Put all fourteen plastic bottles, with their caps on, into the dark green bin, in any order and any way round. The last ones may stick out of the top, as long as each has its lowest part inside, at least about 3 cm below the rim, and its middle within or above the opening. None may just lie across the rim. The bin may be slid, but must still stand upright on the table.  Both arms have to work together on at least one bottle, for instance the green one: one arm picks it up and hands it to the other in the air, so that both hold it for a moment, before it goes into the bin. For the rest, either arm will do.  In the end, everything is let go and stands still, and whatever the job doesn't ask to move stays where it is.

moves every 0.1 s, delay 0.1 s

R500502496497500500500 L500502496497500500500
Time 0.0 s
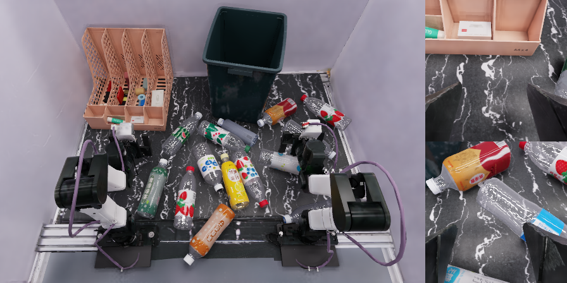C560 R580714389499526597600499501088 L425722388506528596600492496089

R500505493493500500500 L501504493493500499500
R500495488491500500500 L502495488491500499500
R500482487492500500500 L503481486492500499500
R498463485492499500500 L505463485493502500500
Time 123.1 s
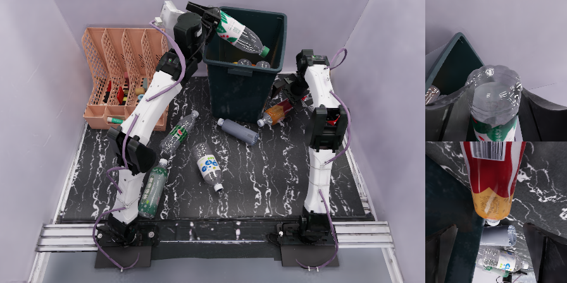C560 R570713424486598517556522420089 L499622441510497599545411493054

L551500503528521550490
L553509492525525550490
L553515488523528548490
L547519486521528542490
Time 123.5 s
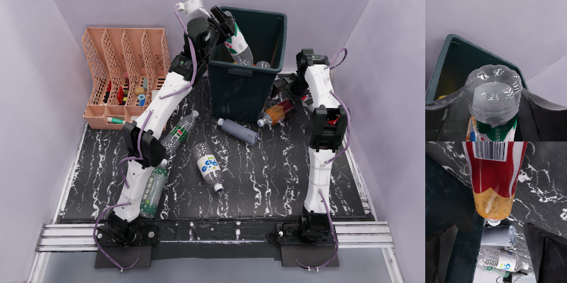C560 R570712424486598517556522420089 L510631446532491594577444469054

L543521485518527537490
L533516487514521526490
L524511491510515517490
L517502493507510509490
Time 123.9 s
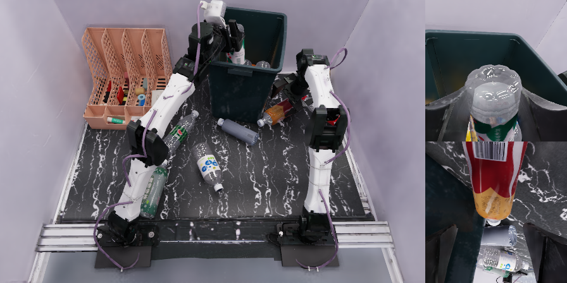C560 R570712424486598517556522420089 L519640444554496584581476447054

L512495494505507504490
L509489494505505500536
L508486494505504499536
L507486494505503498533
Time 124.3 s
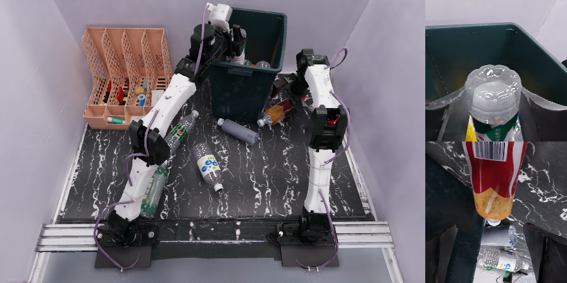C560 R570712424486598517556522420089 L521643444558499581580482443070

L507486494504503498500
L506486495504502498500
L505486495504502497500
L503491497503501498500
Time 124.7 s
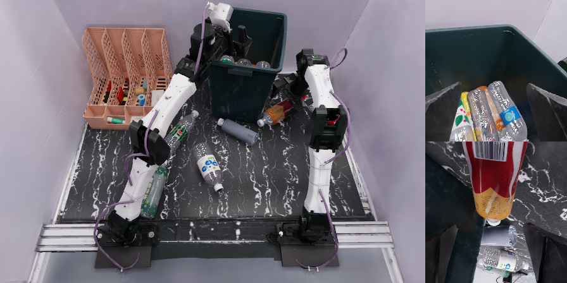C560 R570712424486598517556522420089 L522641443560497580579483441088

L502498500
hold
L499503501
L499503501
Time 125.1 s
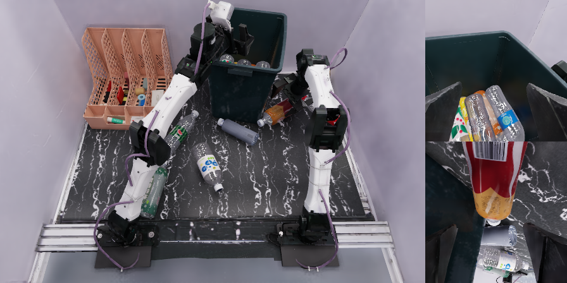C560 R570712424486598517556522420089 L523639443560494579578484439088

L499503501
L499504501
L499502501
hold
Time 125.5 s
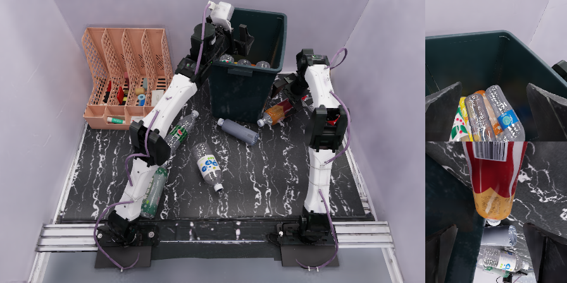C560 R570712424486598517556522420089 L523640443561494579578484439088

L498499500
L498499500
R506501503502501497500 L496498494499499504500
R511501507504502495500 L494496488499498508500
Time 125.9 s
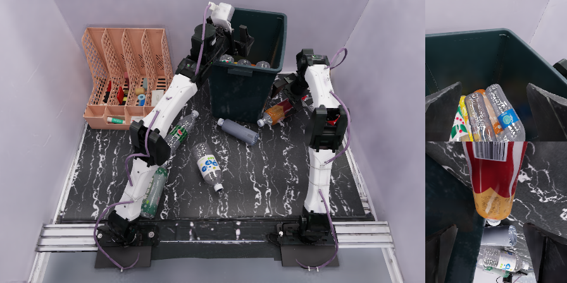C560 R570712424486598517556522420089 L523640443561495579578483440088

R516505511506503492500 L490490466499499518500
R520506516508504490500 L487483445499500528500
R519513518509504491500 L484480419501505539500
R517516520509504492500 L482477403505510545500
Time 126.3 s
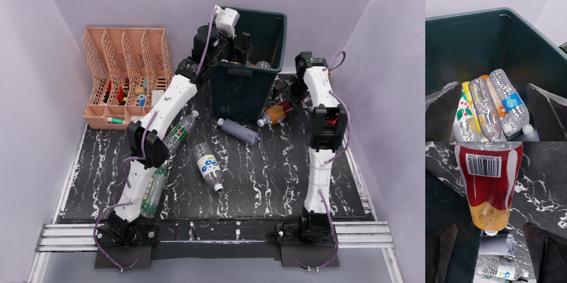C560 R572717425492598518556519419089 L522644436561509579579494439088

R513523519508503494500 L479499401505514551474
R510525520508502496500 L478522408505517554474
R508525519507502497500 L479549421503520557480
R507526516505502498500 L480566430501522558500
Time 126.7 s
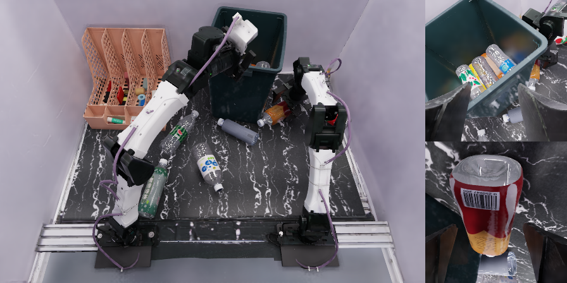C560 R575725428497598522555520419089 L520636406565528570564529429063

R506519513504502498500 L480574434499526557500
R506514509503501499500 L478573434499529555500
R505507506 L475568434498532552500
R505503505 L473562434499535549500
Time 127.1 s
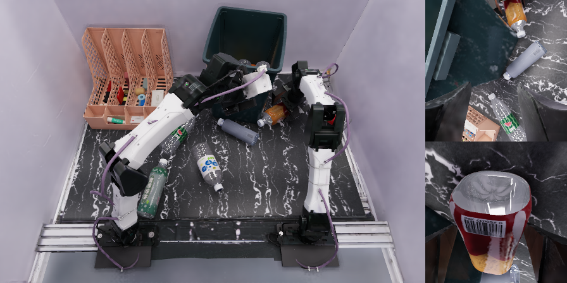C560 R575730431497597524555522419089 L519657387558562552521551416063

R505503504 L473558435498538546500
R505503502 L472558435497540544500
R505503502 L472558436495543542500
R505502501 L472558437494544541500
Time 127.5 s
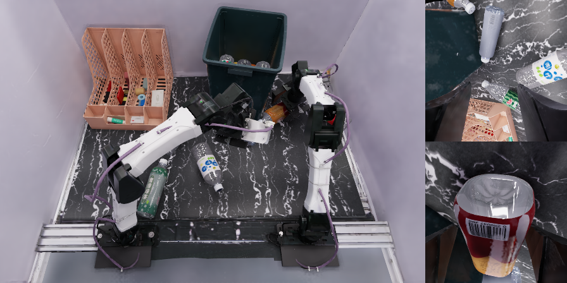C560 R575731432497597526555523420089 L516676368542585531468546417063

R504500501500501499460 L473558438492545538500
R502500501500500499460 L474559439491545536500
R500500500500500499460 L476561446490539531500
R499500500500500500460 L478564454490533527500
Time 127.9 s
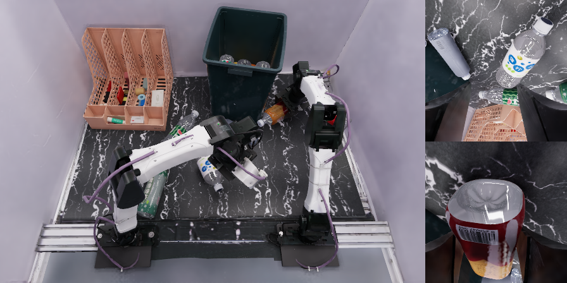C560 R576731432498597526554523419061 L512693351520597513425523438063

R503494495499499500460 L479554468491521520500
R507488491499499500460 L481545480492511515500
R517467485501499500490 L487528489494505509500
R525447478503498500490 L492516493496502506500
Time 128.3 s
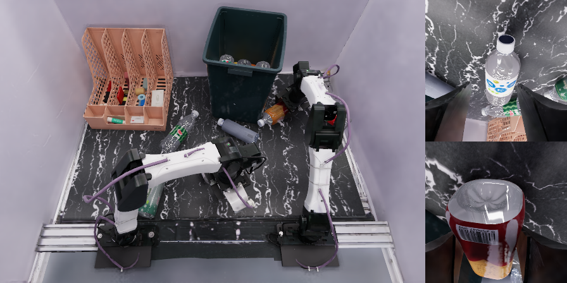C560 R577731432498597526554523419061 L508708342504600505411506455063

R532416479510498499490 L493510494496502505500
R534389486518498498490 L492509493496501506500
R529371495527498498490 L490509493495501506500
R524368498530497497490 L489509493495501507500
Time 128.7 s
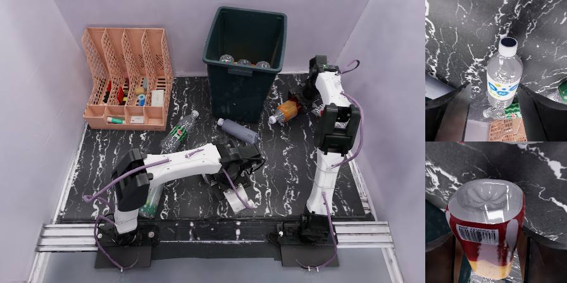C560 R589715428501595532552527419060 L509709342505600505410507456063

R519371501532497497490 L490509493496501506500
R517374503534497496490 L490507494496501506500
R515376501535497495490 L491504495497500504500
R514373501537497494490 L494500497498500503500
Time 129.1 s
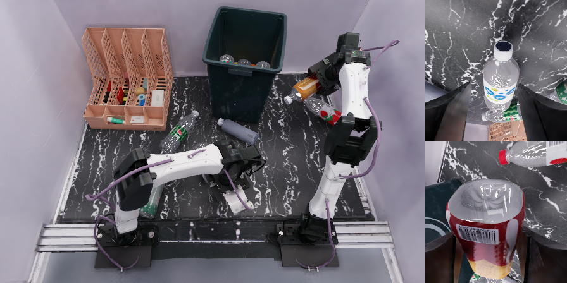C560 R598682429506582557552546428060 L508711341502600502410503457063

R511366502541498494490 L497499498
R508360502544499494490
R494360502546499498490
R481359503547498502490 L502499501
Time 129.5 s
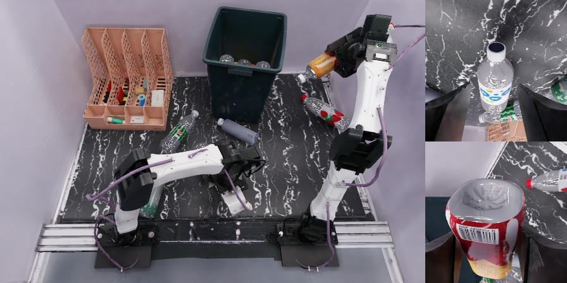C560 R604651431512560579553564444060 L506711340499600501410500457063

R453376510544494507490 L502499501
R429391515540489509490 L502499501
R405418520532484508490 L502499501
R392436523527481505490 L502499501
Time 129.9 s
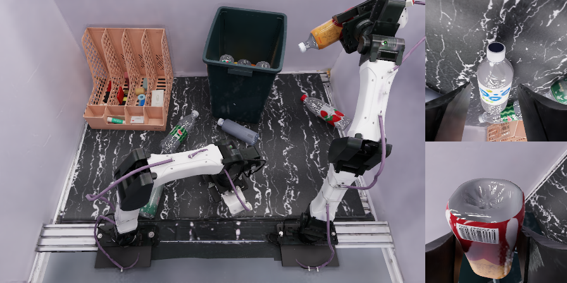C560 R595625436508531595550581470060 L506711340499600501410499457063

R396461527522482498490 L502499501
R404488532516484491490 L502499501
R412515534511485482490 L502499501
R417529533509485474490 L502499501
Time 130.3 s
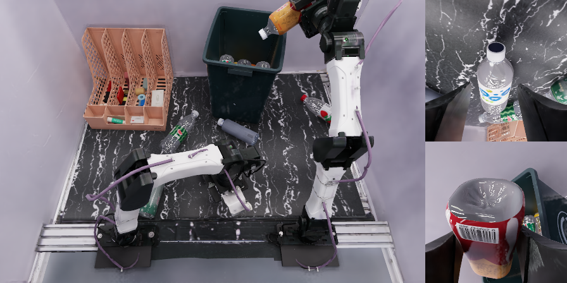C560 R561618444488516598554584493060 L506711340499600501410499457063

R426540528507484467490 L502499501
R434546524507484463490 L502499501
R452554520504483461490 L502499502
R467560517502482461490 L502499502
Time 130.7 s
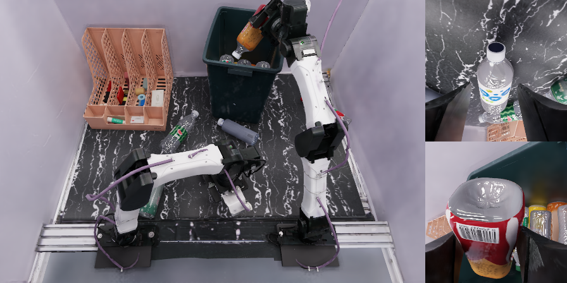C560 R537640453476525594576565502060 L506711340499600501410499457063

R485556514500483465490 L502499501
R496553512499484470490 L502499501
R500535507499487479490 L502499501
R501518504500489487490 L502499501
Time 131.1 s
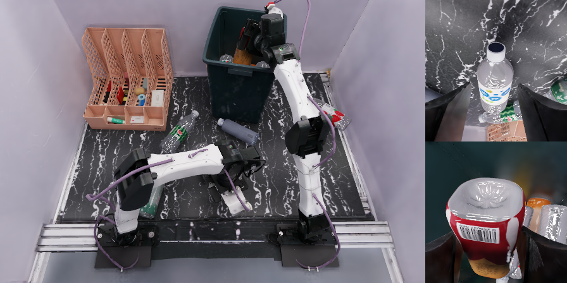C560 R531663458474540588592538510060 L506711340499600501410499457063

R500501502502492493490 L502499501
R499489501504494497490
R497484499505495499530
R495482498505495500530
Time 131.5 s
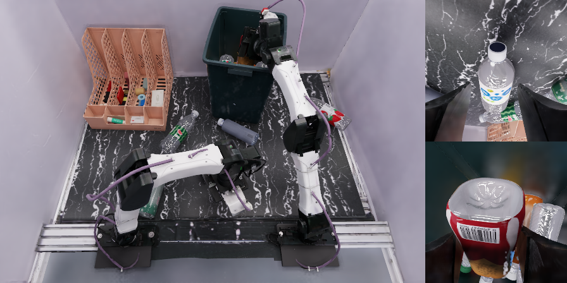C560 R532670459474545585594530513060 L506711340500600501410500457063

R495482498505495500528
R495482498505496501500
R496482498505496501500
R497483499505497501500
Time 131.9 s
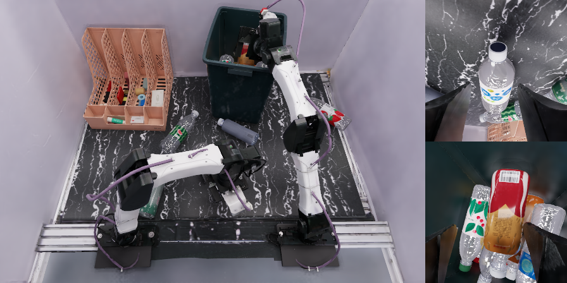C560 R532670459472545585594530515089 L507711340500600501410500457063

R498484499504498501500
R500485499504500501500
R501487498503501501500
R501488498
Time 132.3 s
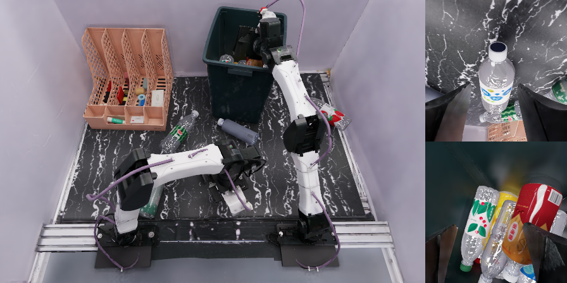C560 R531669459470543585594530518089 L507711340500600501410500457063

R501491498
R501496499
R501504500
R501508501
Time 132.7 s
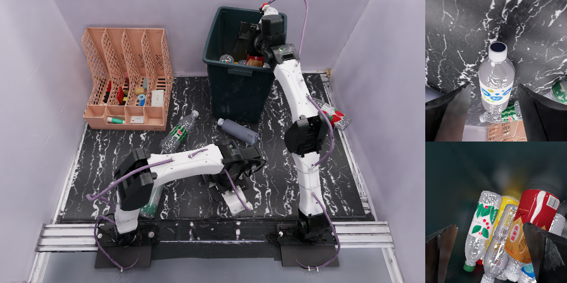C560 R531664459469540587593530519089 L507711340500600501410500457063

R501508501
R501505501
R501504501
R500504500
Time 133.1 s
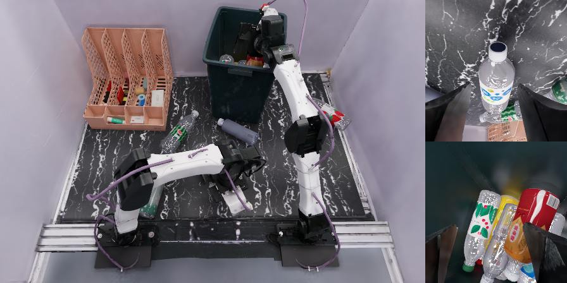C560 R531665459470540586594530519089 L507711340500600501410500457063

R500504500
R500504500
R500504500
R499504500
R498495499502498497500 L498512500501501500500
R497487498505496495500 L497524500501503500500
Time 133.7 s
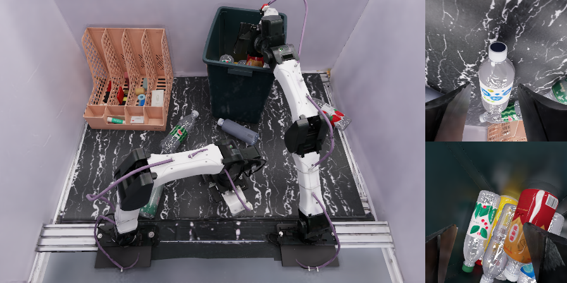C560 R531665459470540587594530518089 L507711340500600501410500457063

R493466494512493490500 L495541500501503500500
R489445489519490486500 L493553499501504501500
R497422481525488482500 L497548500501503500500
R506403473529488480500 L501540502501503499500
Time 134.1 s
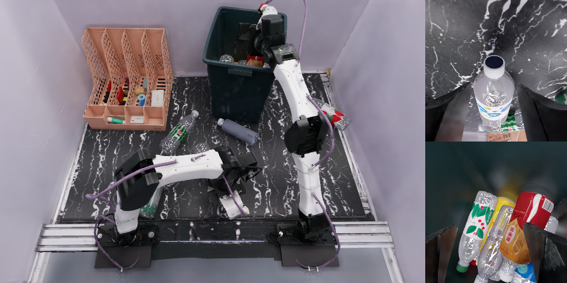C560 R532663459470539587595522523089 L505721340499600501409499458063

R533403467524492479500 L503525503
R557417464518495479500 L501514502
R580450467507500479500 L498508500
R597482472497504478500 L495506498
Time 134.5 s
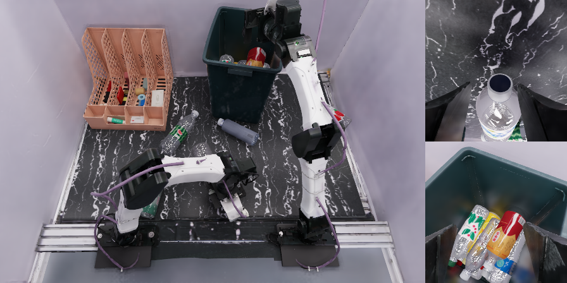C560 R540635450469523592595500532089 L507728341502600502409502459063

R599512474488505477500 L492507498
R592531474482504476500 L492506498
R578551474476500475500 L495503499
R569560473473496474500
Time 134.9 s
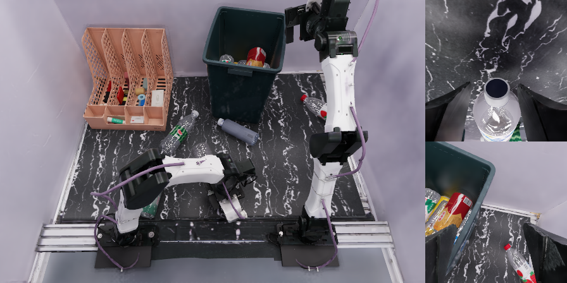C560 R578635443488536592596481520089 L506730340500600501408501460063

R556573477470491474500 L500499500501500500460
R548587481466488476500 L500499500500499500460
R544599486464485478500 L500499500500499500460
R542606487462483481500 L499499500500499500472
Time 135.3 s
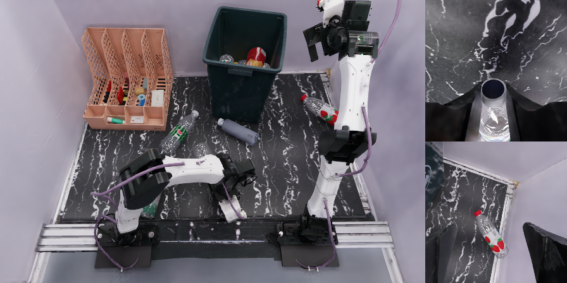C560 R594649436496557582590466527089 L506730340500600502408501461029

R542606486463481484500 L496491499500499502472
R541605484464479486500 L492483498500499503472
R540602485467479489500 L495461503503500502490
R538600485470479492500 L500438509507500499490
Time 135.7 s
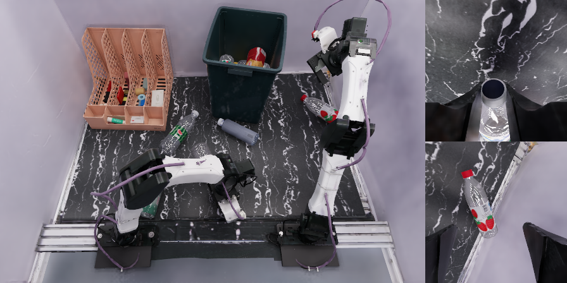C560 R609677434499581559580465549089 L504730340498600501408498461029

R530596489475482496500 L514410522516499490490
R524592493479485499500 L521391531523498483490
R511573495485490501500 L521384537529497479490
R503555499490493502500 L520385540531495478490
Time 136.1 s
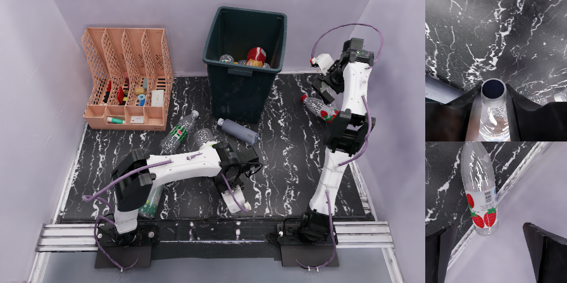C560 R620702430498593538571475566089 L509709346507599514409512461029

R497534499494495502500 L518390541532493476490
R497520502497496502500 L519391541532491475490
R496517501497497502500 L519389542532489471490
R496517499497497502500 L523383543532489467490
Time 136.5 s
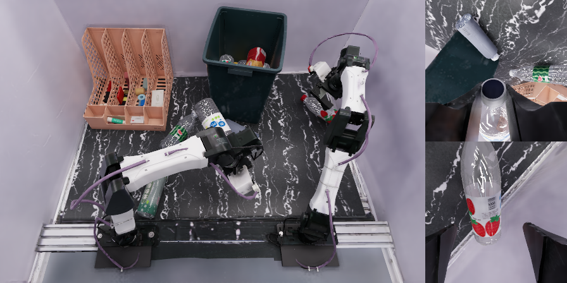C560 R621709430497594534569477569089 L515681356524588541416540464029

R496517498496497502500 L526380545529490461490
R495517497496497502500 L529378547527491457490
R496511498497497502500 L531380554523494453490
R496510498497498502500 L533385560520497451490
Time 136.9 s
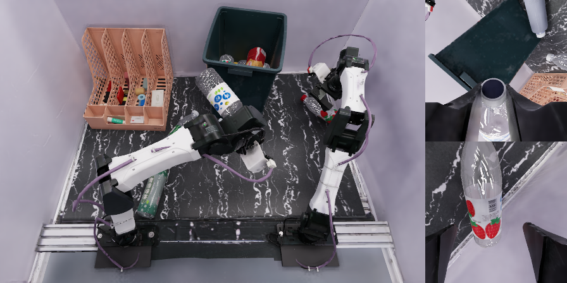C560 R621711430497594533568478569089 L523653367544565562435571472029

R496509498497498502500 L537395564517502450490
R496506498498499502500 L541403564515508449490
R496500499 L541411562513512446490
R498495500 L537411559511515442490
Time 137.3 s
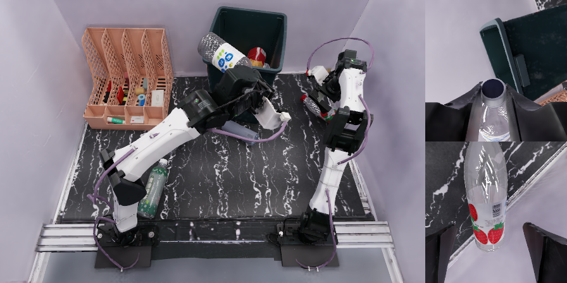C560 R620714430495595531568480571089 L531630387562534571470594481029

R498494500 L530427555501514439490
R500494500 L523441551491513437490
R500495501 L514464543480511440490
R501495501 L507481537472509444490
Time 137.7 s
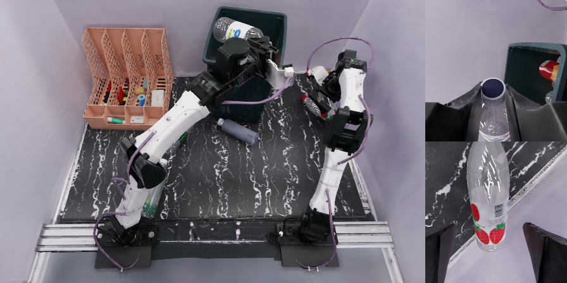C560 R620714429494595530568481571089 L539621409574504567515597479029

R500495501 L500493531467507448490
R500497501 L495496529464504450490
R500498500 L491498526464501453490
R500498500 L488500525464499455490
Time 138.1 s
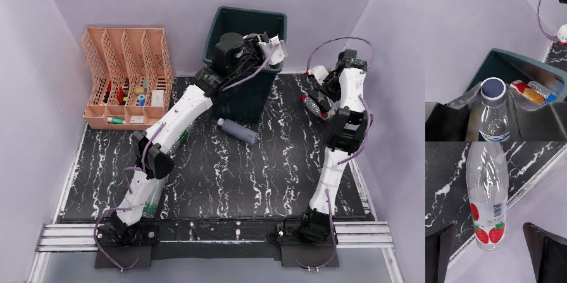C560 R620714429495595531568481571089 L539630421573498568550570449029

L486502522465497459490
L485503520467495461490
L485502518470494465490
L485504516472493469490
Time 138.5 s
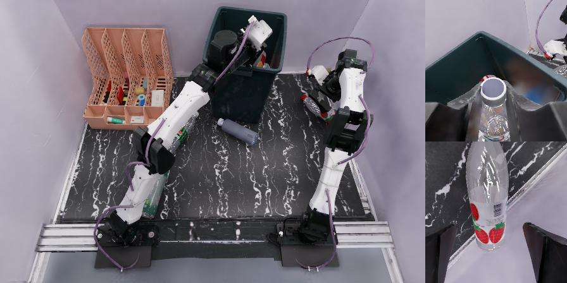C560 R620714429495595531568481571089 L536637428569500572569530434029

L488502513480494477490
L491500511487495483490
L493491507494497488490
R501498500 L495484505499498490490
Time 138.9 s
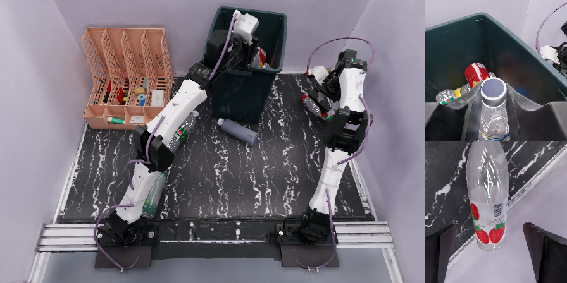C560 R620714429494595530568481571089 L533643431565506576576503435029

R501497501 L495483504501498492540
R501496501 L495482504503498493540
R500496501 L495481504503498494540
R500496501 L495481504504498494525
